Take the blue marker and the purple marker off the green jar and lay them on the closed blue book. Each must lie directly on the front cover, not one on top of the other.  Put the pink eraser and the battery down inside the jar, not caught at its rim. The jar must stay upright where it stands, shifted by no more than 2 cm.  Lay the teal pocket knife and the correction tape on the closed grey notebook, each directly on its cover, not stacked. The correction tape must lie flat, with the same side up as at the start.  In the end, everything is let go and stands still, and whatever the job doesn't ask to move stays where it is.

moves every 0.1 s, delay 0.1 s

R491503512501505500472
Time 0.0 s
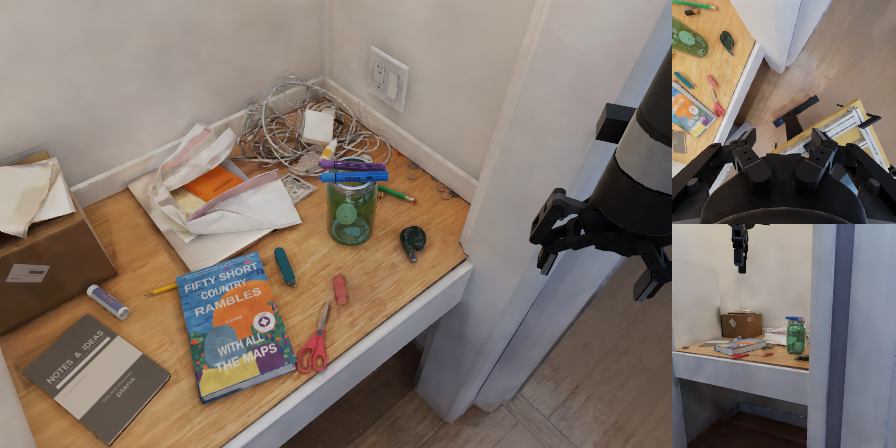C550 R567609320501600496593497463085

R482507524501510499472
R467513545502518499472
R454518562503524498490
R444522576504529498483
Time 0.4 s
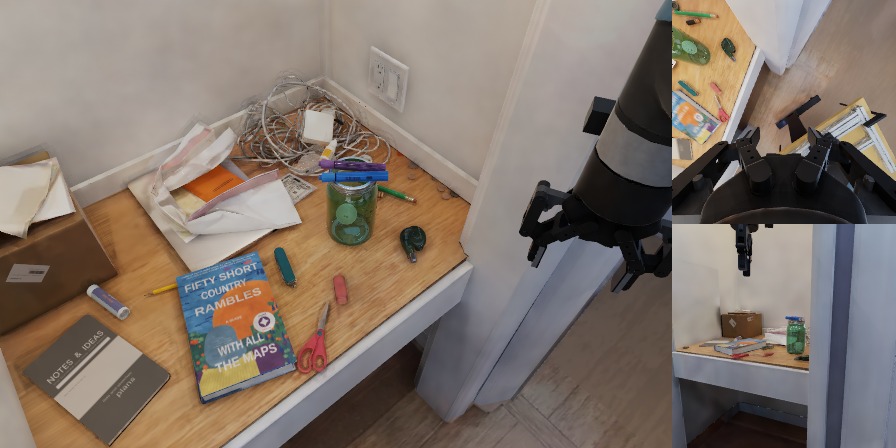C550 R564610325502600497590497456067

R438524584505533498500
R434526589505535498500
R432527591505536498500
R431528592505536498500
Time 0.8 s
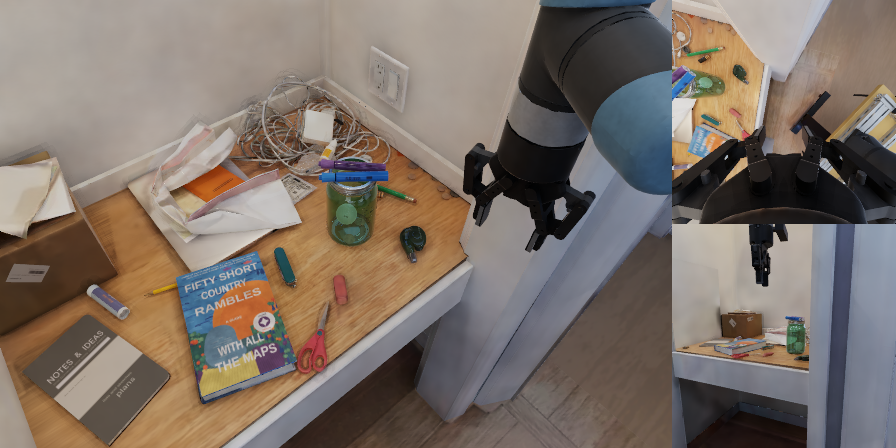C550 R550615345503600500575498434057

R430529592505536498500
R430529592504536498500
R431529592504536498500
R432529591503536499500
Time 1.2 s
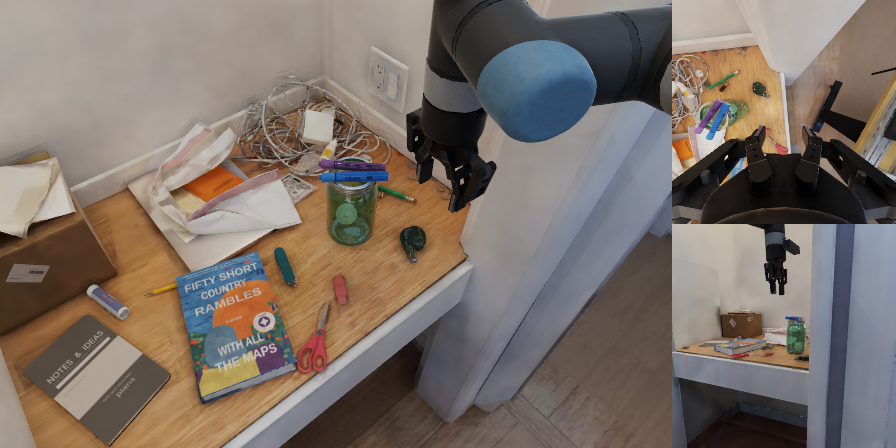C550 R534621367505600503552500414057

R434528590502535500500
R440527583501532502500
R446525576499530503500
R456522564498525505500
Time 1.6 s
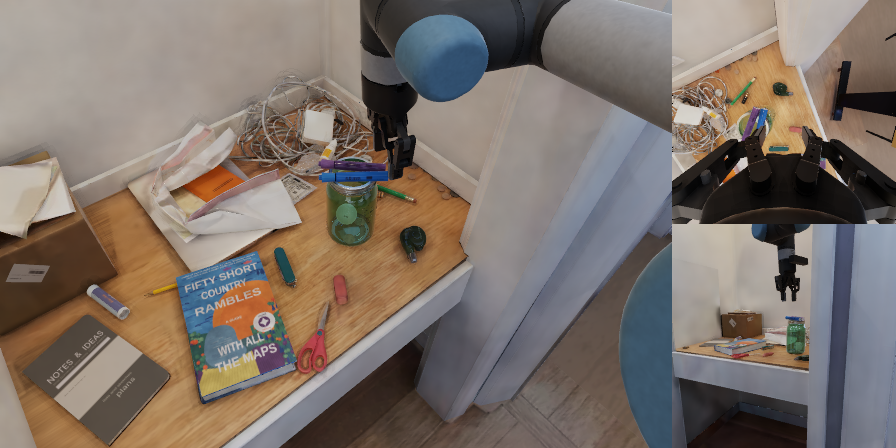C550 R519627389506600503525502403057

R464519555497521507500
R475514537497515506500
R484510523497509504500
R492507512498505502500
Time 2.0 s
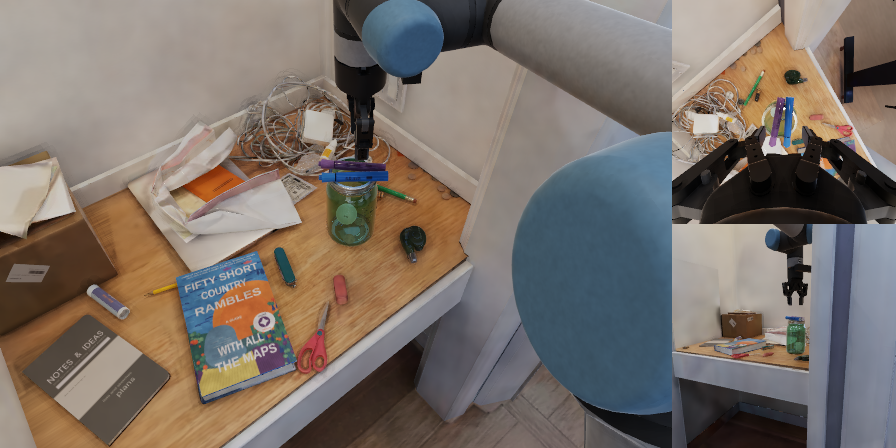C550 R509631403502600501506501400057

R497505505498503501500
R499504502
R500503500
R500503500
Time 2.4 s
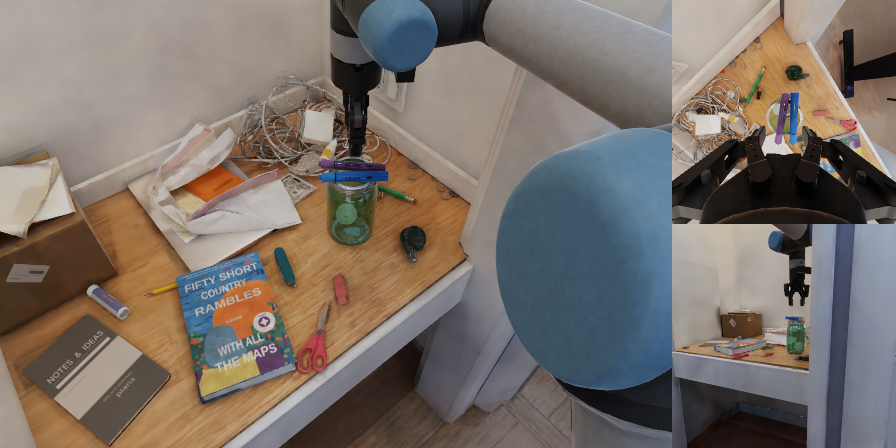C550 R508632405500600500503500400057

hold
hold
hold
hold
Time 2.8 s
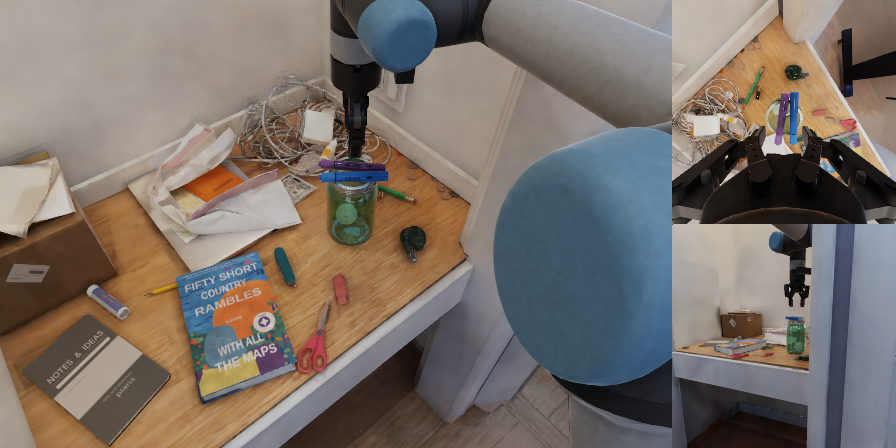C550 R508633405500600499502499400057

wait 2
R499510496501504496505
R497521491501508492505
R497531491501508492505
R498539492500506494505
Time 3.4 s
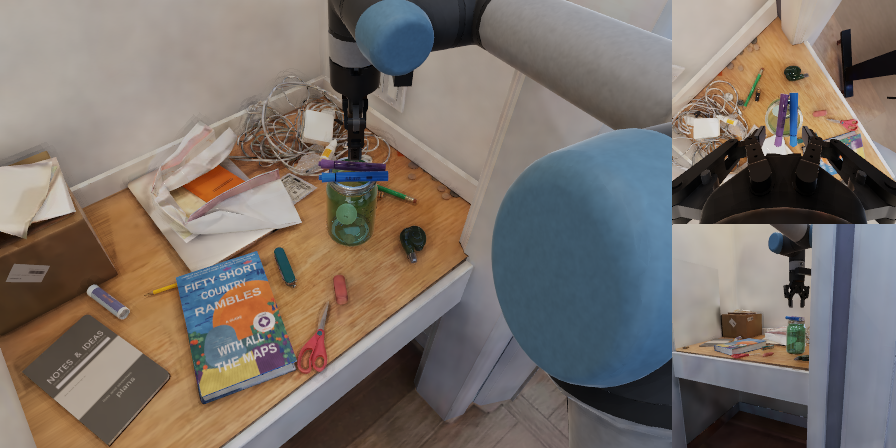C550 R508634405503600500500500400059

R499538494500504496500
R500534496
R500527497
R500522498
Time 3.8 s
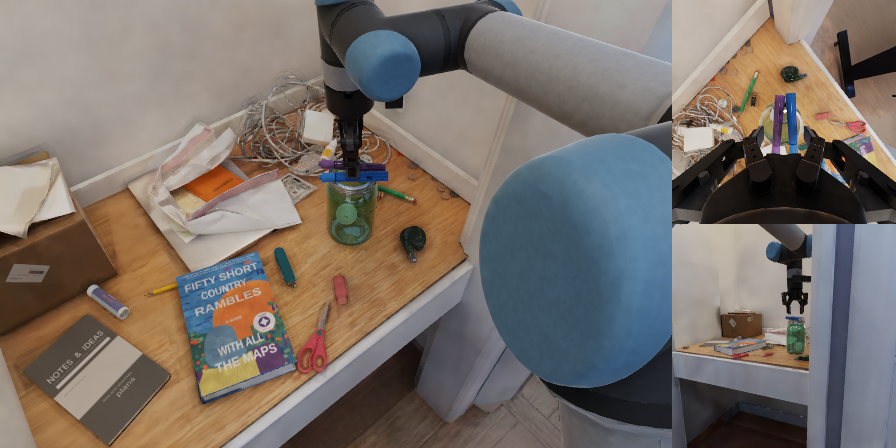C550 R508643404507600500495500400062

R499515498
R499511498
R499507498
R499505498
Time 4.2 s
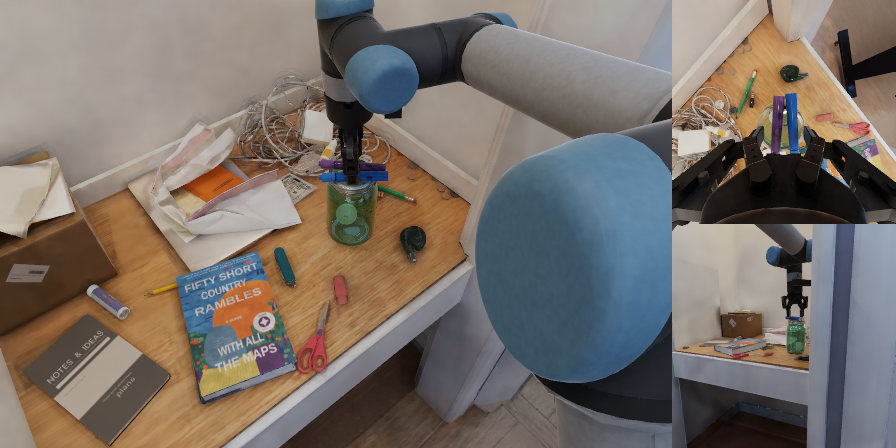C550 R508646404507600500495500400062

R498503498
R498503498
R498502498500500500460
R499502499500500500460
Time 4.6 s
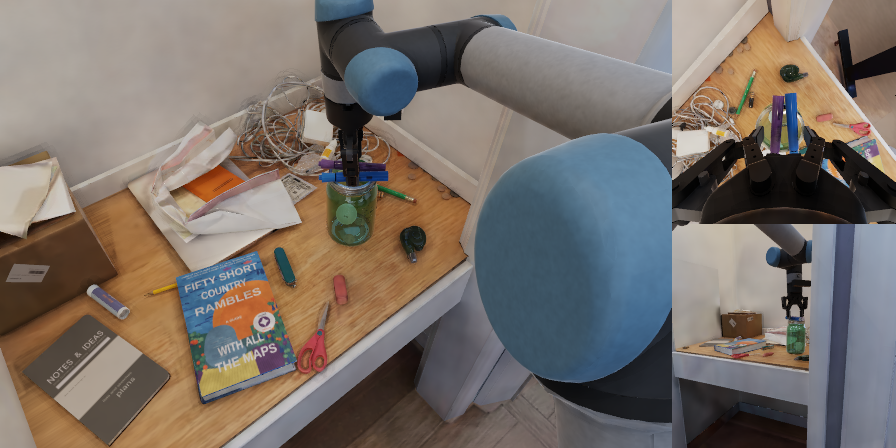C550 R508647403507600500495500400062

R499501499500500500460
hold
R500500500500500500460
R500499500500500500464
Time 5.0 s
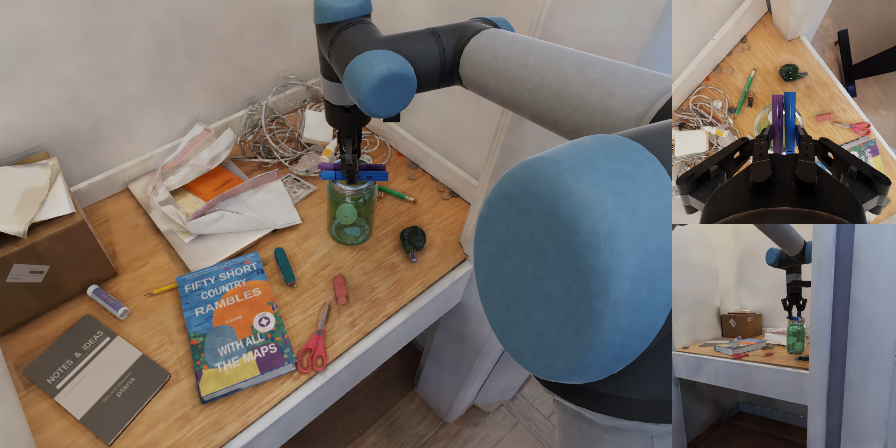C550 R508647403507600500495500400034

R501499500500500500469
R501499500500500500469
R501500500500500500469
R501500500
R500499500
R500499500
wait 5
R500487500
R500474500
R492469491500504500490
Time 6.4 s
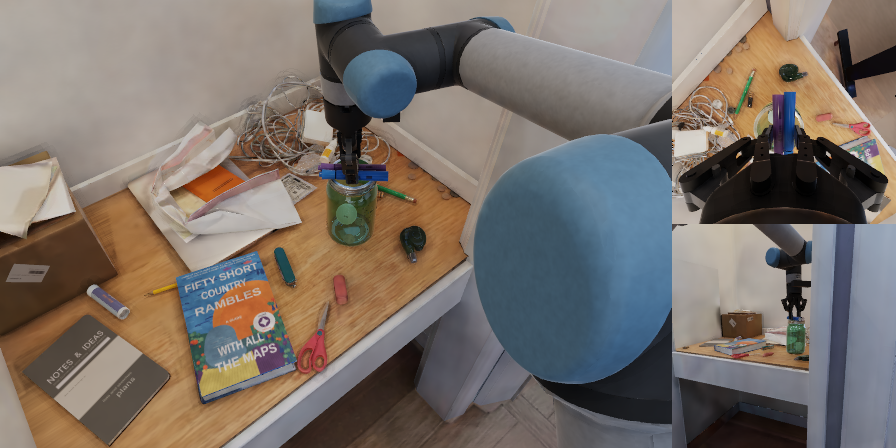C550 R508647403507600499495500400032

R483467483500508499490
R467479466501515498490
R454492452501521498490
R442509441501525498490
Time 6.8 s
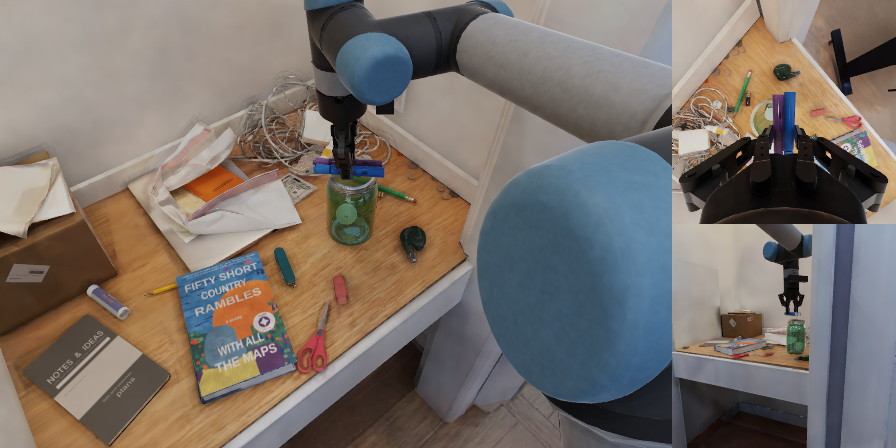C550 R504641399508600498489499401032

R436523434501528499490
R432534431501530500490
R430541430501530501490
R430545430501531501490
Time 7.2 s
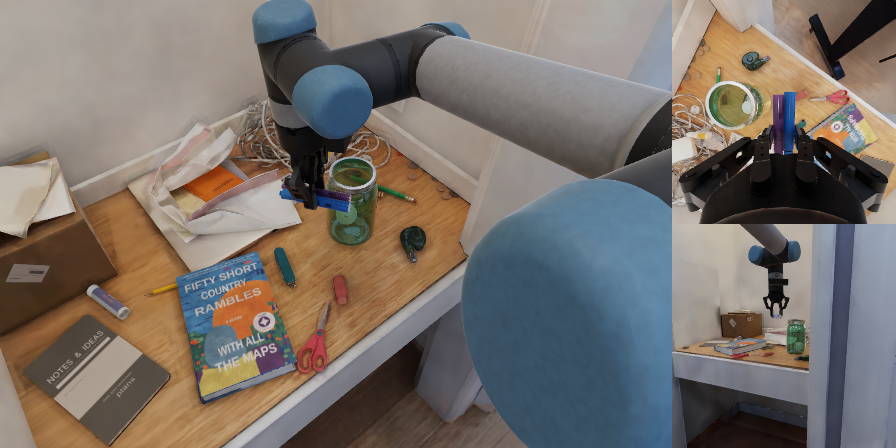C550 R489646384509600497467500406032

R429548430501530501490
R432551432501530501490
R434552434501528501490
R442552441501525501490
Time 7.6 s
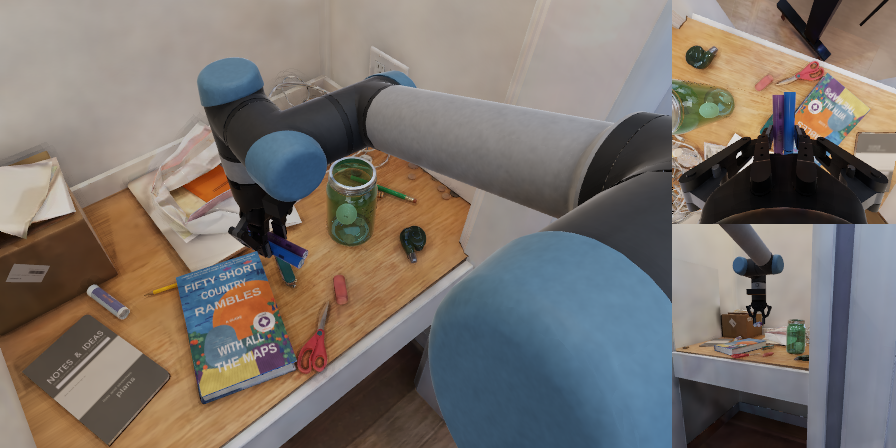C550 R473657368507600495444500417032

R449551448500522501490
R462548461500517501490
R472546471500512501490
R482539482500507501490
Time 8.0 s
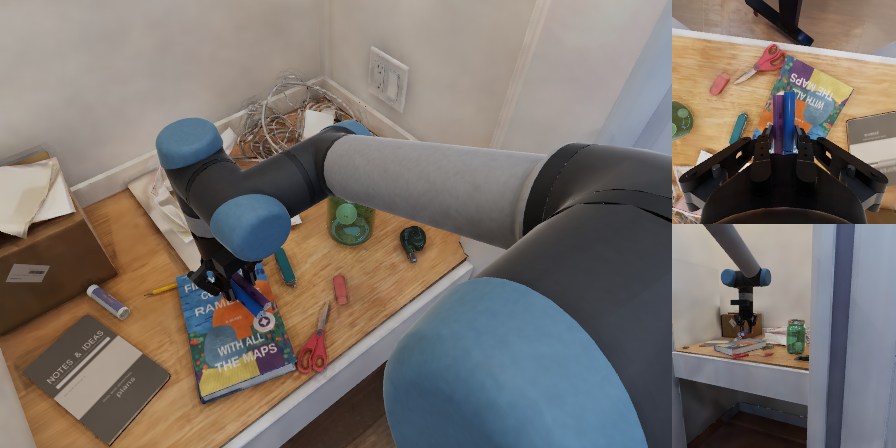C550 R460669355506600495429500429032

R490533490500504501490
R494526495
R497520497
R498514498
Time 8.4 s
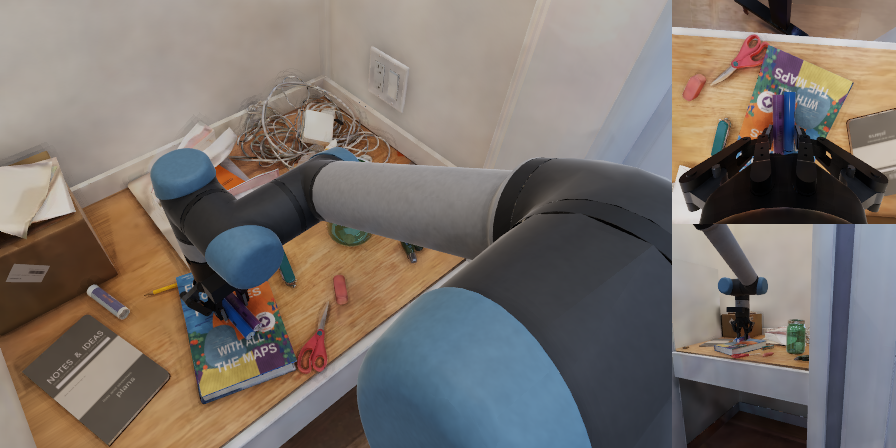C550 R457677352505600495426500432032

R499509499
R499506499
R499504499
R499502499500500500519
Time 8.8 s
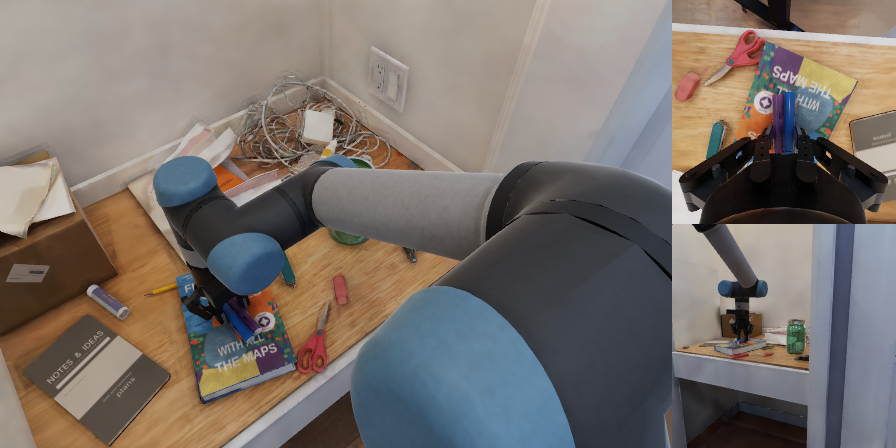C550 R457680352505600494426500433032

R499501499500500500519
R500500500500500500519
R500499500500500500519
R500499500500500500517
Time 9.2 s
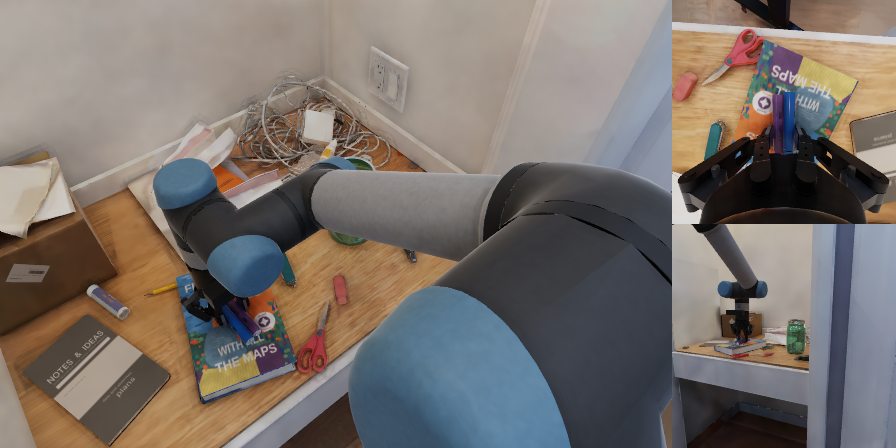C550 R457680351505600494426500433041

hold
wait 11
R500487501
R500474501
R504465506501502501500
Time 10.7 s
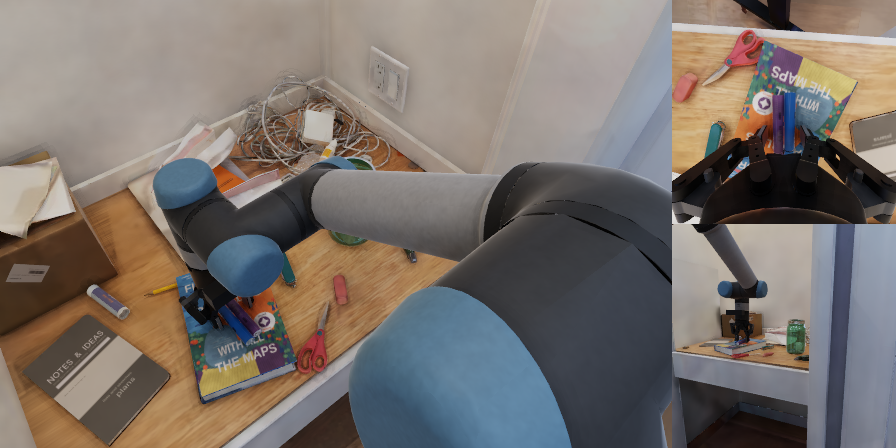C550 R457680351505600494426500433050

R508459511501504502500
R520466526502509505500
R530475539502513508500
R541487552503517511485
